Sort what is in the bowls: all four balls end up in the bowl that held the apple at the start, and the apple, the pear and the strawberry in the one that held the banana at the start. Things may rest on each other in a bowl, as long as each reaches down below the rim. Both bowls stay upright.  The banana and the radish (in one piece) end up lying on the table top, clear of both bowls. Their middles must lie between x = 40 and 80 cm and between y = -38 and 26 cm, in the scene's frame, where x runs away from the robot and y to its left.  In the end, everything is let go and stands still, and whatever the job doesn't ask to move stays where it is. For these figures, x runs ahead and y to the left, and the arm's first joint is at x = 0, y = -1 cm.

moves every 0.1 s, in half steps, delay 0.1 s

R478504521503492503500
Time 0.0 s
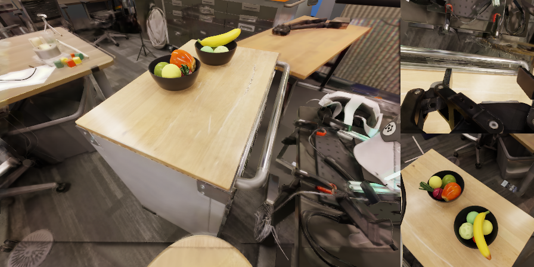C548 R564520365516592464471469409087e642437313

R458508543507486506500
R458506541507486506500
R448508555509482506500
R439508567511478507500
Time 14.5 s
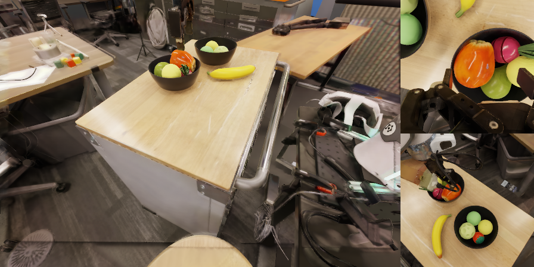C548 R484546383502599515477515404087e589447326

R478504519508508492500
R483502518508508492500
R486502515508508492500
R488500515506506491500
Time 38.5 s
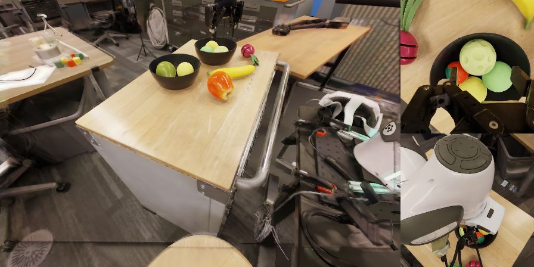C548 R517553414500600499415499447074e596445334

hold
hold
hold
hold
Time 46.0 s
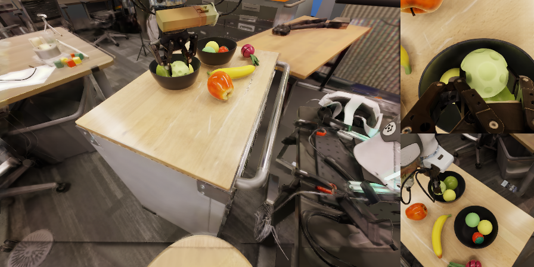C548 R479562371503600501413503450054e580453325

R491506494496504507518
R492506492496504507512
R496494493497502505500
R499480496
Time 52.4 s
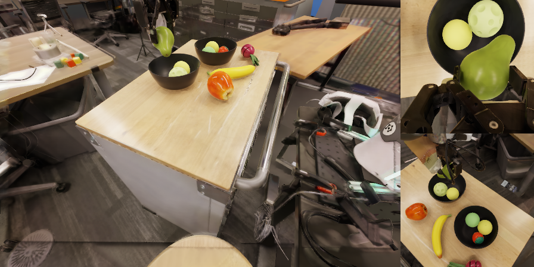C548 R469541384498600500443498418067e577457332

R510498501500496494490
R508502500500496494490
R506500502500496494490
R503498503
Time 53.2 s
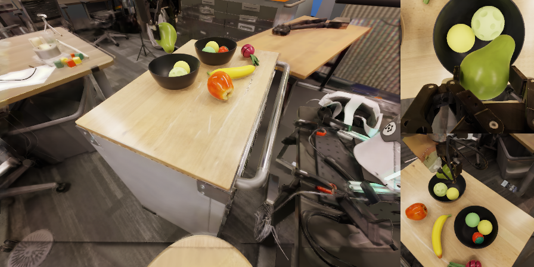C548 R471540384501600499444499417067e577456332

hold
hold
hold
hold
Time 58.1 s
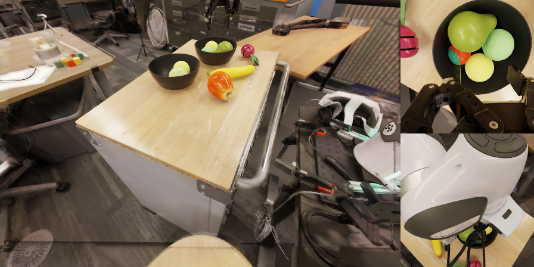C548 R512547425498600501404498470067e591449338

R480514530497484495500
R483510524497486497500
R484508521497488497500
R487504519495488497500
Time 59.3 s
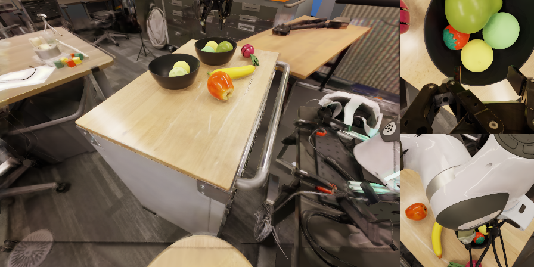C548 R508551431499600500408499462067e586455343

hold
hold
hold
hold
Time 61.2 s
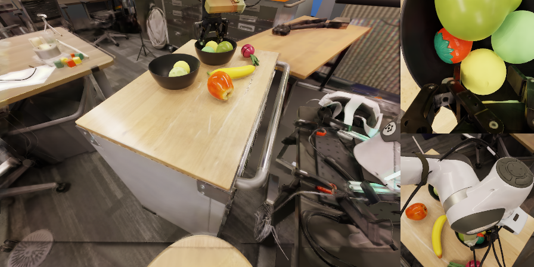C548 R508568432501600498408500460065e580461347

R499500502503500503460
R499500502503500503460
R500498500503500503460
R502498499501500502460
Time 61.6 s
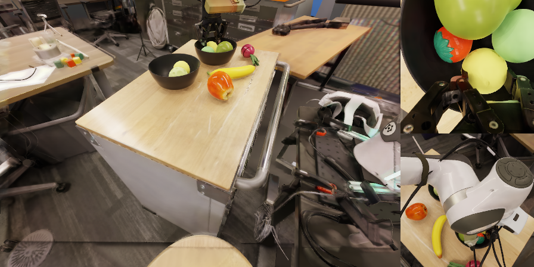C548 R507568432501600499408500460049e580461347

R503484497501500502460
R503470497
R503446495
R505424495
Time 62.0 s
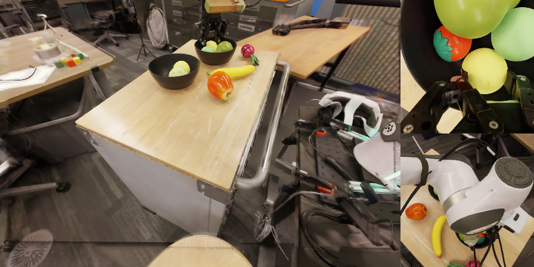C548 R507567433499600499408499460049e581460346

R505396489
R507376483
R503366474
R499368467500502492490
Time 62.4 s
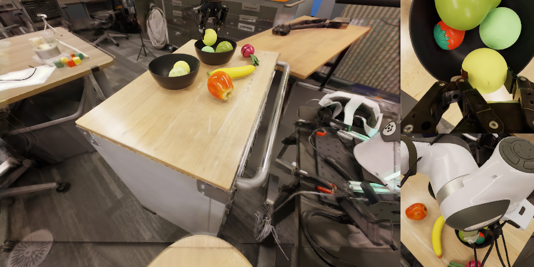C548 R505552432496600499409496460049e584456344

R501408471500502492490
R505448481501504490490
R511482490503504490490
R515498498503506488490
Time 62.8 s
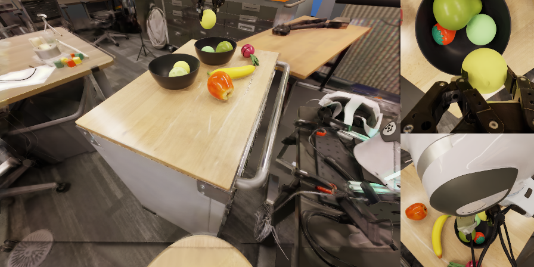C548 R503540428495600498409495459049e587453342

R515500500503506488490
R515500500503504490490
R511498499502504492490
R506498500502502494490
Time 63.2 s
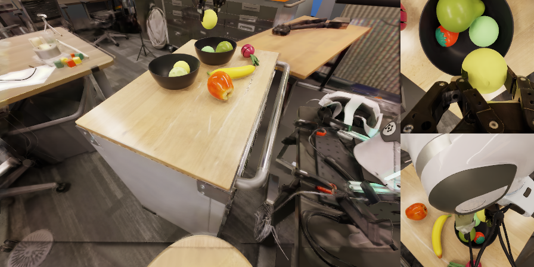C548 R505541428498600499408498460049e587453342

R504498501
hold
R499498504
R499498504
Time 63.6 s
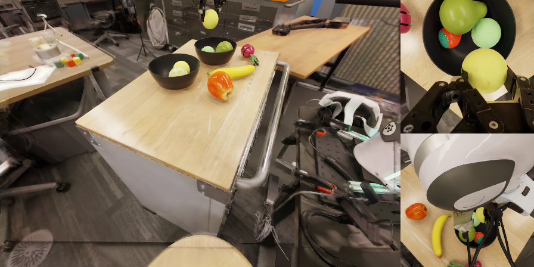C548 R505540428500600499408500461049e586453341

R497500503
hold
hold
hold
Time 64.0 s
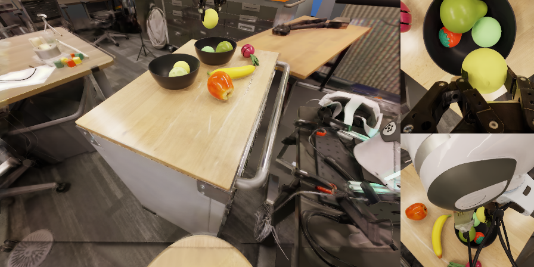C548 R505540428500600500408500461049e586453341

hold
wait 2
R481498476499486502490
R460500454499472502490
R462500455499474502490
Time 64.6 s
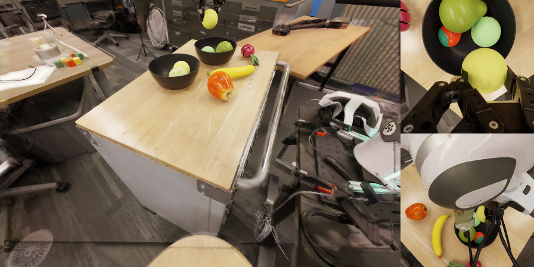C548 R504540427500600500410500457049e586454341

R453498444500468500490
R450498439500462500490
R455498445500462500490
R450498439500460500490
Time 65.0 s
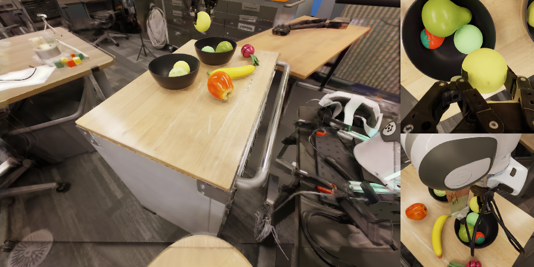C548 R496541418500600499417500444049e584454339

R447500436500456500490
R453500444500460500490
R448502441500458500490
R446504438500456500490
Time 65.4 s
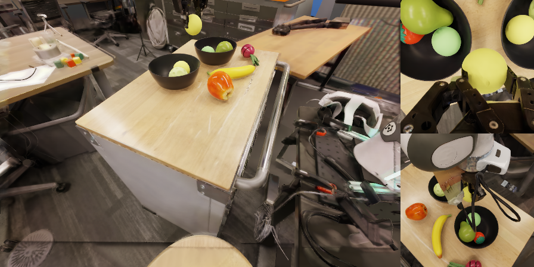C548 R488540408500600499430500429049e582454337

R450504445500460500490
R447506442500458500490
R444506440500456500490
R448506447502460501490
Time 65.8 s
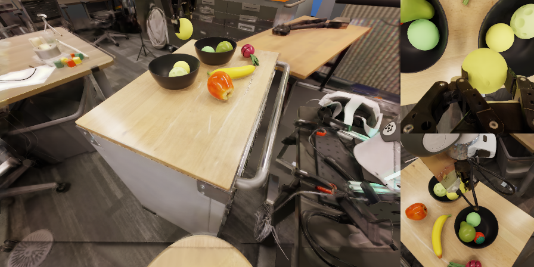C548 R480541399501600499445499416049e580455335

R445510444502458501490
R441514441502456501490
R448514447500460500490
R448526447500458500490
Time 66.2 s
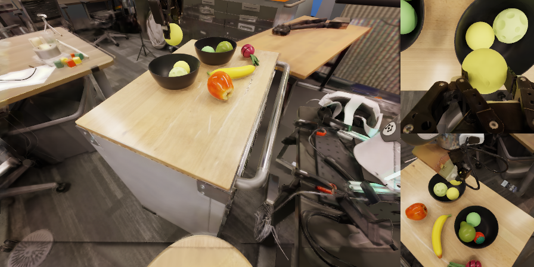C548 R472543390501600499462500407049e577458334

R447538449500454500490
R454538457500458500490
R464558472501468502490
R474574487501476502490
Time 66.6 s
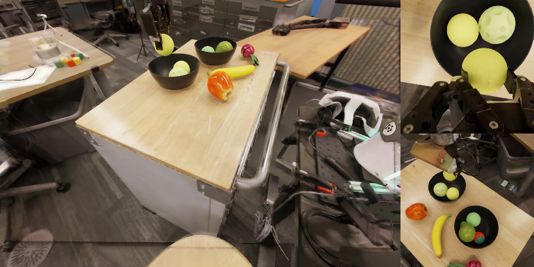C548 R466549382502600499480499402049e573461333

R482572499501482504490
R487574503501486504490
R491574502501490504490
R494568500500494506490
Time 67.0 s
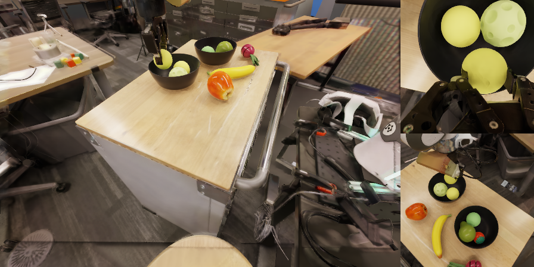C548 R465560382504600499486499401049e569465334

R494562498500494506490
R495540497500496506490
R495520495500496506490
R495504495500496506518
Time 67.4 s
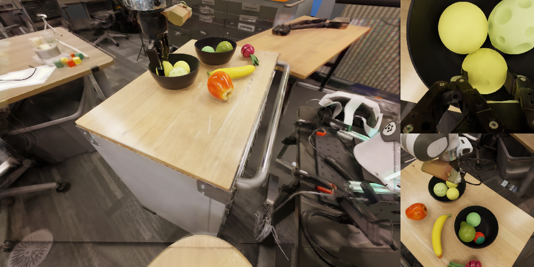C548 R465568382504600499486500401049e567467334

R495498495500496508518
R495496495500496508518
R497496495500496506513
R502482494499496504500
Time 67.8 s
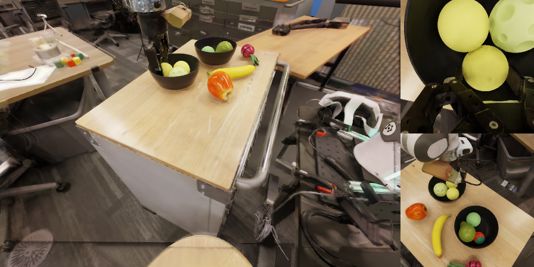C548 R464568382502600500487500401067e568467334

R505466495
R510438501
R515418504
R538418520498494499500
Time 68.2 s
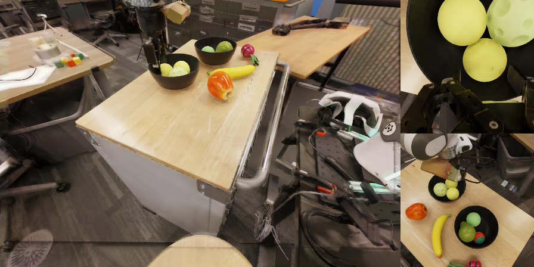C548 R463562382500600500488500401067e570465334

R554426537499490498500
R568440549499488498500
R578460556497486495500
R584472558497486495500
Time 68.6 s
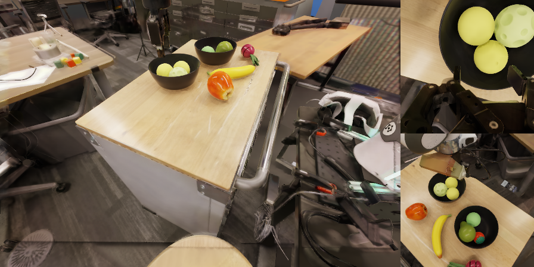C548 R469552389499600500493500400067e575460335

R587478556499486496500
R568484539499490496500
R568488541499490496500
R571490546499488496500
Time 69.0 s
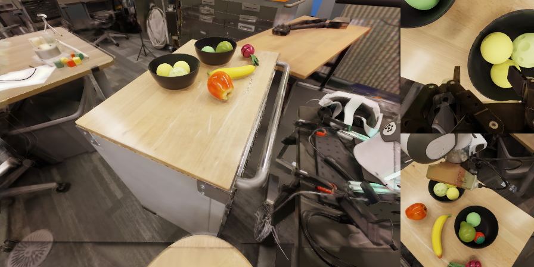C548 R479549397499600500499500400067e580456337

R578492556501486496500
R564492546501490498500
R566496549501490498500
R564498548500490500500
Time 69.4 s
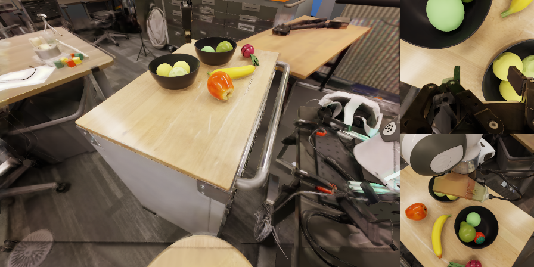C548 R488549405501600499504499400067e583454339

R563502550500490500500
R558502546500490500500
R549506540502492501500
R537506533502492501500
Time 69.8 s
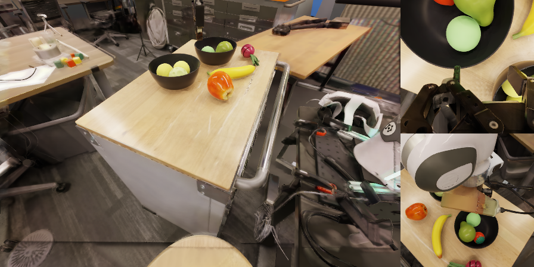C548 R496550412501600499509499400067e586453340

R531508525502494501500
R525506521
R522504520
R520502518501496502500
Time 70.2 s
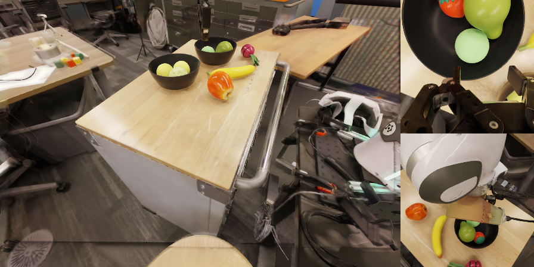C548 R500552415502600499512499401067e587453341

R520502518
R520502518
R518502517500498500500
R513500514
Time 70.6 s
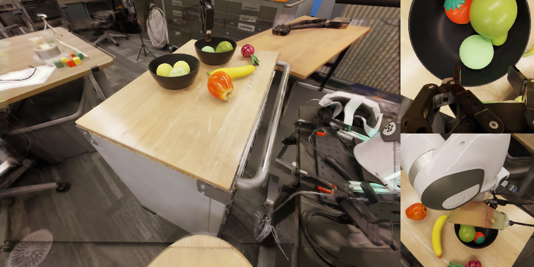C548 R502553417501600499514499401067e588453341

R508498508
R505498505
R505498505
R505498505
R505496505
R503496505
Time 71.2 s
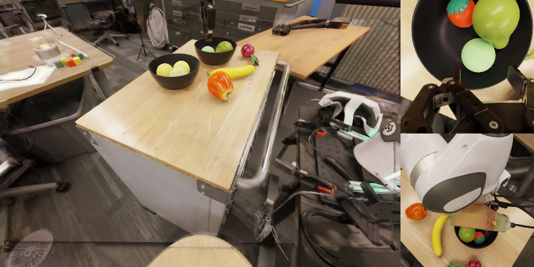C548 R503553418502600499514499401067e588453342

R501498502
hold
hold
R497498497
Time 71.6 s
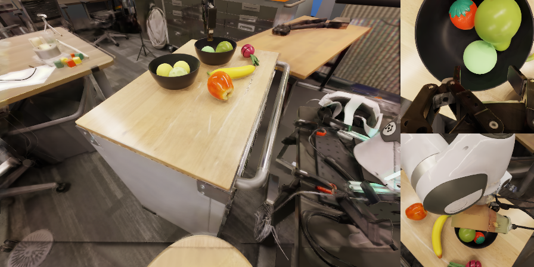C548 R504553419502600500514499401067e588453342

R497498497
R499498498
hold
hold
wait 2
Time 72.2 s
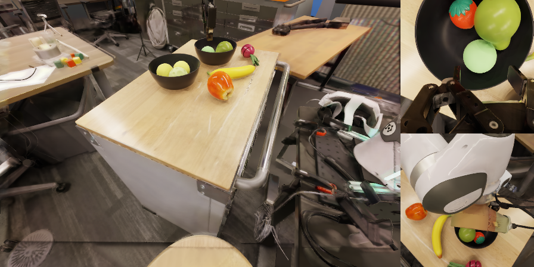C548 R503552419501600500514499401067e588452342

R501522498
R501544496
R501562498
R498572501
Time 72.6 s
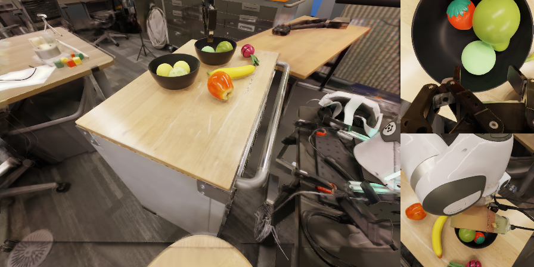C548 R504555418501600499514499401067e588453342

R495572505
R492568506
R492558506
R490550506
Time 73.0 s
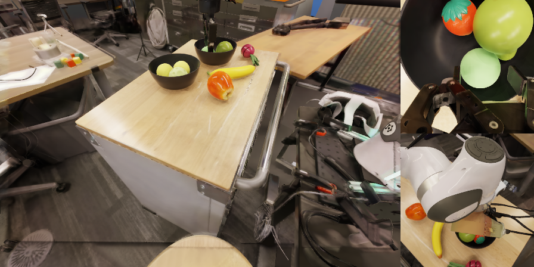C548 R505565418502600499514499401067e586454343

R491534504
R491522504
R491514504501498502460
R491510504501498502460
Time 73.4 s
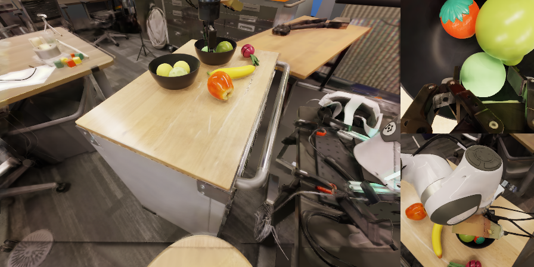C548 R505568418502600499514499401065e585456344

R493508504501500502460
R493508502499500502460
R496506501500500500460
R496504501500500500460
